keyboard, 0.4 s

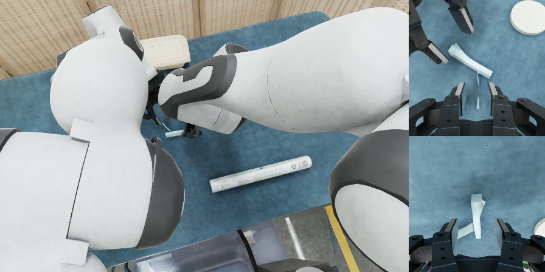R -65 714 341, -41 91 -4, 11 0 -99, 43. L -138 716 372, 34 87 -37, -73 0 -68, 26. Camera 776, -1 92 39, 100 1 0

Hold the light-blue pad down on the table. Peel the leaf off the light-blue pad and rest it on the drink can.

R> a2 f26 w1 L> a3 f26 x1
